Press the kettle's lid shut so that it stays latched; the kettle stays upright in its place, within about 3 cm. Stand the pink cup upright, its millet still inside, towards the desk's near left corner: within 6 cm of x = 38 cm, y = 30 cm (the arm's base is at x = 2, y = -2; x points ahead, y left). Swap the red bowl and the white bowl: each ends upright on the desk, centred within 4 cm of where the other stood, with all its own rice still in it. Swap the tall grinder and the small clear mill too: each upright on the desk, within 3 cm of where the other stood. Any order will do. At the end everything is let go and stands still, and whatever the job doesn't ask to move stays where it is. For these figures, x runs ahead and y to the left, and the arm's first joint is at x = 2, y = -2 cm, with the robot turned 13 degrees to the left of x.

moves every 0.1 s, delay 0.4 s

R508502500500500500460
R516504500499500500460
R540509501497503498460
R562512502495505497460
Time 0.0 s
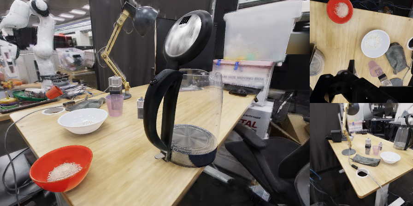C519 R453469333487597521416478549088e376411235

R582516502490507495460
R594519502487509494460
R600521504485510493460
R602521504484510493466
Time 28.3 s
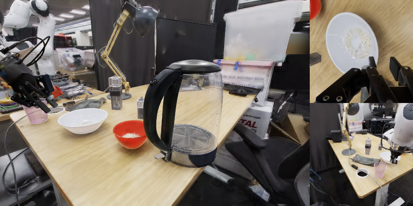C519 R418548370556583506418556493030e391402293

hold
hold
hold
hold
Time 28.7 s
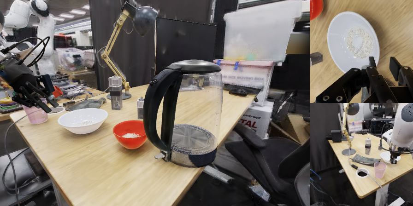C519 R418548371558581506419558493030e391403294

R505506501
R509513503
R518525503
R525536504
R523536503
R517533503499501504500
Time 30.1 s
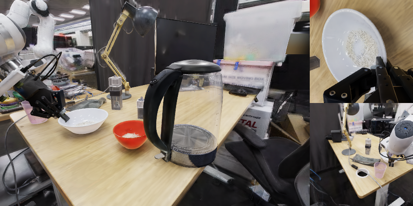C519 R427559372561579505421561492005e396408308

R500464485500500503496
R500463484500499503496
R500471486
R500480488
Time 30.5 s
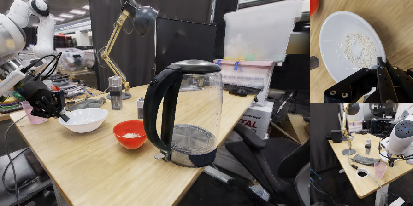C519 R427559372560580505421560493004e396407307

R499487490
R499491492499500503496
R499492493499500503496
R499492495
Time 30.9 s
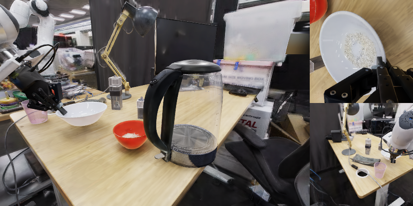C519 R427552370560580506420560493004e394404300

R500492496
R500494497
R500496498
hold
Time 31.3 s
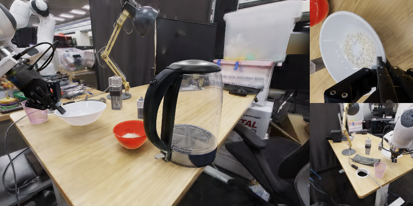C519 R427551369559580505420559493004e394403297

hold
R499502501
R499502501
R500502501
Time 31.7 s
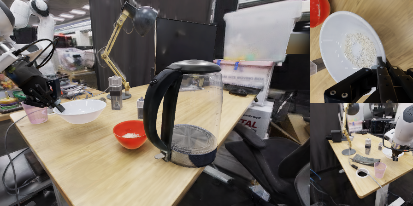C519 R427548368558581505419558493004e394402294

R500502501
R500502501
R500502501
R500502501
R500502501
R502498498
R504493495
R513490479500507500496
R521487463501512500496
R531489442501522499496
R539492427500529498496
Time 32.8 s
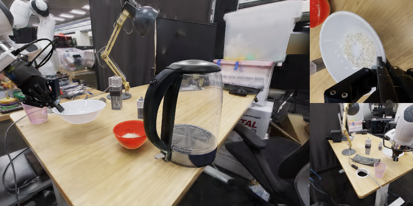C519 R427548368558582505419558492004e393402293

R541500420500535498496
R540507419501537498496
R534516430501532497496
R528522442501527497496
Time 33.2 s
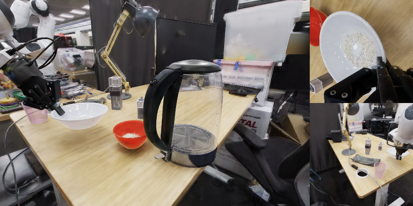C519 R433548358556583497418556504004e394402290

R518523462500517497496
R513524478500509497496
R507521491501504497496
R505517498
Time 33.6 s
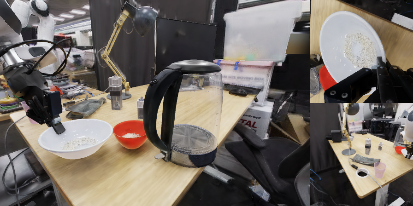C519 R444552336551583477423556532004e396401286

R505512502501501498527
R506508503501500498527
R506505503501500498525
R505505501501500498514
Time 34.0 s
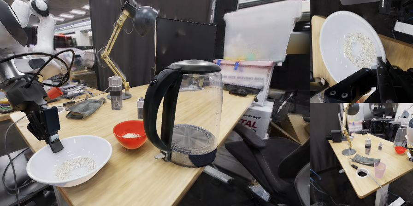C519 R447558328549582471428557540004e399402290

R504505500501500499505
R504505499
R504505499
R503504500
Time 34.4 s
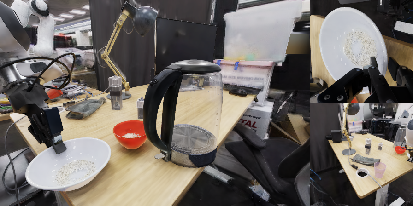C519 R447559328550582471429557540028e401403293

R501504501
R500502501
hold
hold
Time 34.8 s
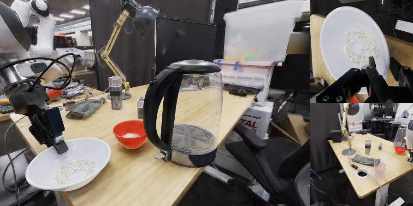C519 R448559328550582471429558540030e401403293

hold
hold
hold
hold
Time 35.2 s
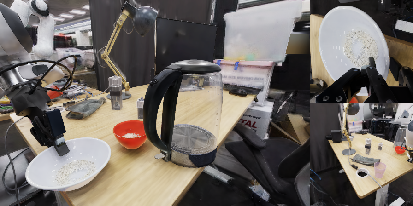C519 R448560328550582472429558541030e402403294

hold
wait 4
R496493502
R492487504
R487477507
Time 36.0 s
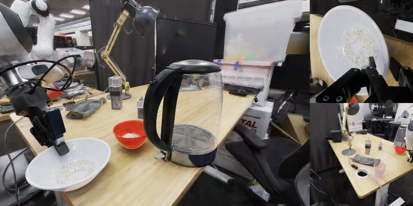C519 R448560328550582472429558540030e402403294

R483469508
R494466514499501501500
R506467520500502503500
R528471531503505508500
R545476540505508513500
R559483546507510517500
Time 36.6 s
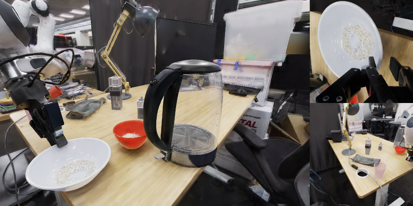C519 R445556333550583473429556542030e399402291

R565490550509510519500
R561499546508509517500
R554506542506507514500
R539510533503503509500
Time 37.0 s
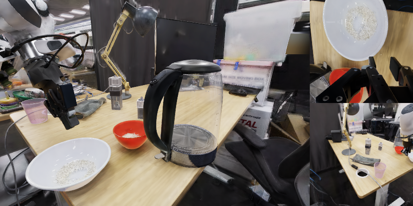C519 R452547343542587476428549549030e398401287

R527512525501501506500
R514511516500500504500
R507509509500500504500
R503507504500499504500
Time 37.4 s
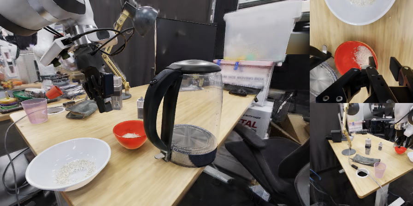C519 R470542356527594481427533561030e404403292

R501505502500499503500
R501505501500499503500
R501505501500500503500
R501505501
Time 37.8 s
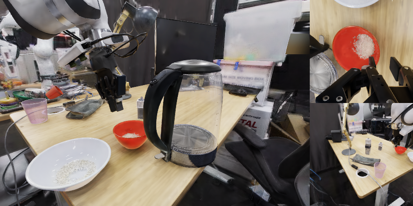C519 R475544360525595482428531561030e407405298

R500504501
R499502502
R499501502
hold
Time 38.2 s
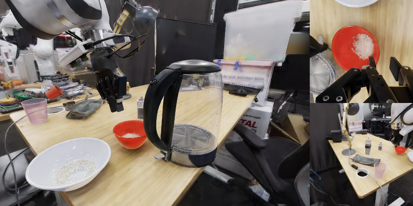C519 R475544360524595482427530561030e408406299

hold
hold
hold
hold
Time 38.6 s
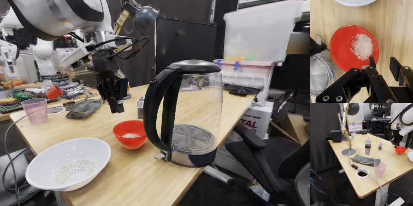C519 R475545361523596482426529561030e409406300

R502507499
R505514499
R508528496
R511539494
R511537493
R511531494
R510519496499499498470
R509509498499499497470
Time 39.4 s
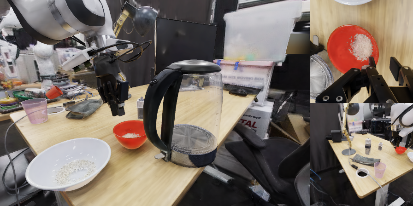C519 R476549361522596482426528561030e410407302

R507503499499499497473
R506500499499499497483
R505494499500499497493
R502492499499500498495
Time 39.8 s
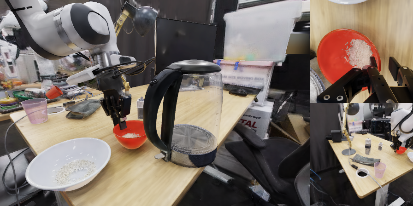C519 R477558359520596482426527562022e414411307

R497481500
R492469501
R490465500
R488465498
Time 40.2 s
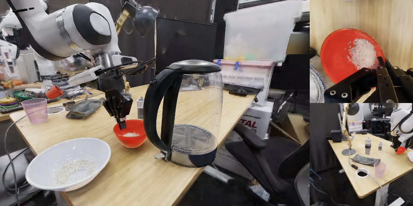C519 R478558360521596482426527561004e415411308

R490473496
R490483494
R491490492
R491494492
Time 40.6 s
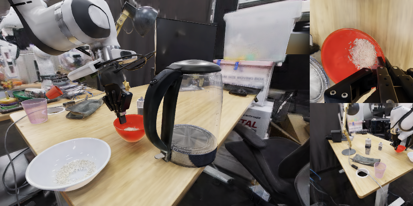C519 R478553361522596483426528561004e413409305

R491494492
R491494492
R492494494
R495495495
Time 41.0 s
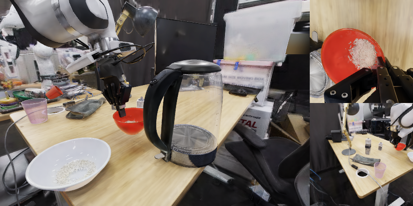C519 R478549362523596483426528561004e411408303

R498496497
R501498498
hold
R502501500
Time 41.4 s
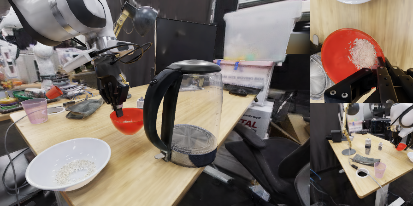C519 R476548361522596481426529561004e410407302

R501502501
R500502501
R500502501
R501502501
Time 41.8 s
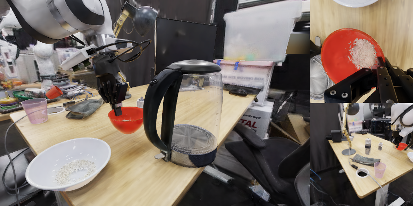C519 R475547360522596481426529561004e409406300

R501502501
R501502501
R501502501
R496502504
R490502506
R474503514500498500496
R460504520500497500496
R442505527500494500496
R430506531500492500496
R425507532500490499496
R425508531500490499496
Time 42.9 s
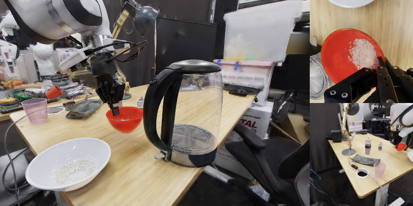C519 R472548362523596482425529560004e408407301

R436511526500492499496
R447514522500493498496
R468518514500496498496
R483520510
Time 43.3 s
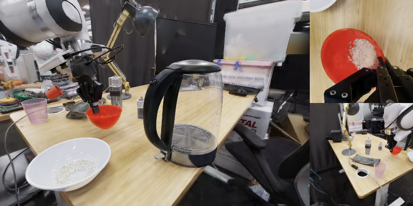C519 R451551372523596484420528553004e404407304

R496518507
R502515508
R504511509502499499527
R504507509502499499527
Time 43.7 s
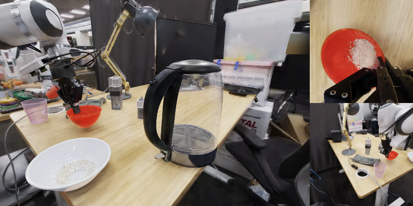C519 R434554378524596485417528548004e400407307

R504505509502499499524
R504503509502499499514
R504503508502499499505
R504503508
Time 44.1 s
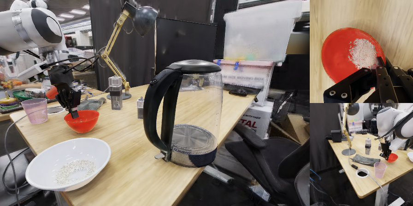C519 R432558377524596484417529547011e401409310

R504503507
R504503506
R503503504
R502502502
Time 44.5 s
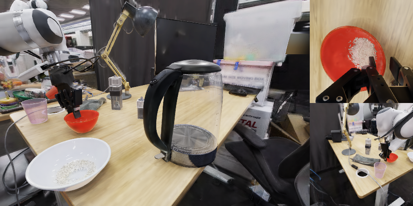C519 R432559378524596484417529547030e401409311

hold
hold
hold
hold
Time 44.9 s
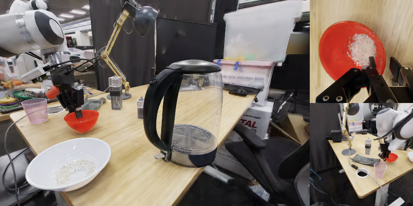C519 R433559379525596485417529547030e401410312

hold
hold
hold
R498491501
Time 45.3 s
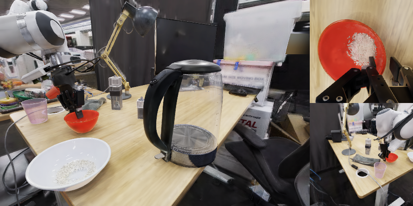C519 R433560380525596486417529547030e402410312

R496483502
R495472503
R495463502
R513459505499498502500
R530458508499494505500
R554462512500489509538
R569466515500484512538
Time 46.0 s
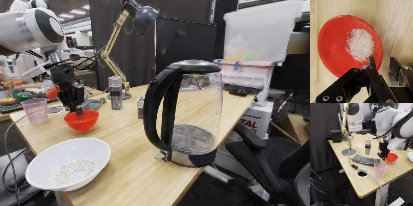C519 R433557382526596487417529547030e401409310

R578472517501480514534
R580477519502477516525
R579484522502477516515
R579490526501477516506
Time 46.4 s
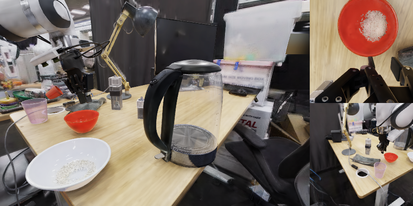C519 R440547386525596490414526544033e401407305

R571499527501480514500
R563505529501483512500
R541512525500488510500
R524515522500492508500
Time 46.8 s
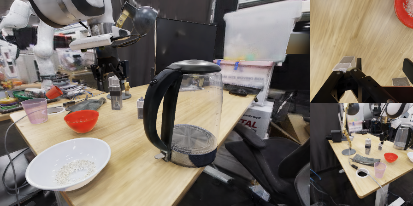C519 R469536391512599498404512524068e410409306

R507512517500495506500
R498507513500496505500
R493502509500497505500
R492499506500497504500
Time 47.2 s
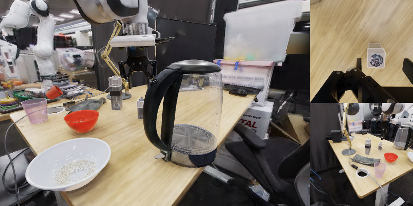C519 R490536395505600500401505511068e420415312

R492498504500498504500
R493499503500498504500
R494499502500498504500
R496500502
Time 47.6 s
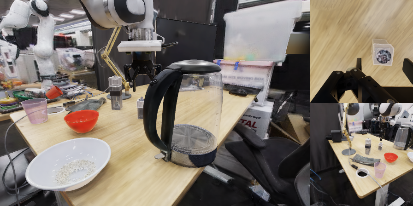C519 R492539398504600500400504509068e424419315

R498501501
hold
hold
hold
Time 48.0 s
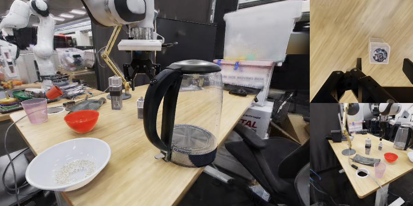C519 R491538399500600500400500507068e424419315

hold
hold
hold
hold
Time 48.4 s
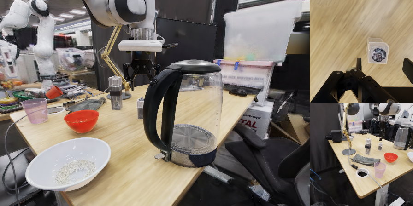C519 R490539399499600500400499507068e424419316

hold
R502505501
R502511502500501499500
R502528503
R503542504501502499500
R504547505501502499500
R504546504502502498500
R504534504502502498500
R504522505502502498500
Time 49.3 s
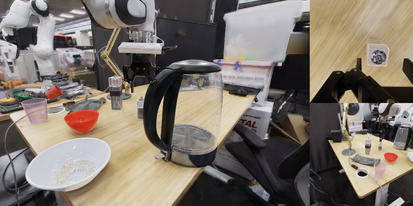C519 R490542399499600499400499507068e425421317

R504511505502502498460
R504505506502502498460
R504502505502502498460
R503502505502502498460
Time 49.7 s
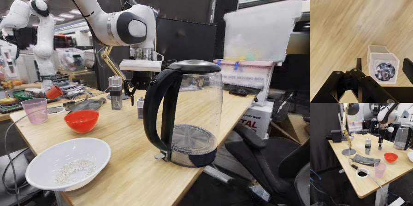C519 R490555398498600498400498507068e428426321

R502498504502502498460
R501494504502502498462
R496484502502502498462
R491474500502502498462
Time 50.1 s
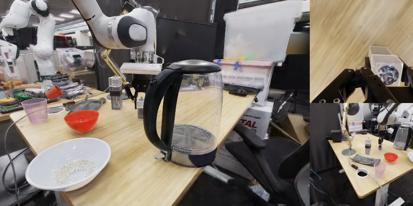C519 R490557399498600499400498507041e428427322

R489471498
R488471495
R489478492
R491486491
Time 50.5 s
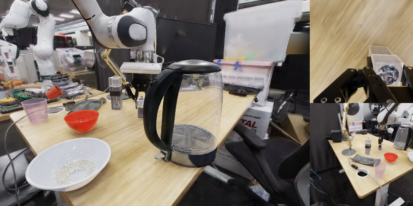C519 R490556400499600499400499507038e428426322

R492492491
R493495491
R494496492
R495495494
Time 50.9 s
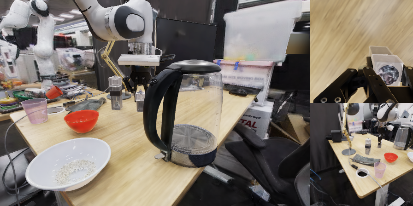C519 R489549401500600501400500507038e426424320

R497495496
R499496498
hold
R502501501
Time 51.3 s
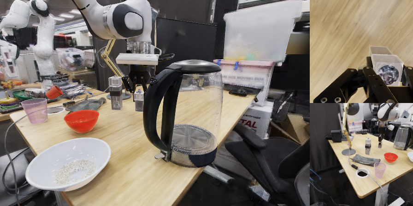C519 R488549399499600500400499508038e425422319

R502502502
R502502502
R503502502
R503502502
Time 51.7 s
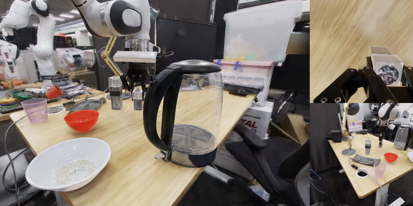C519 R487547398499600500400499509038e424421318

R503502502
R502502502
R502503501
R501503501
R501503501
R501502501
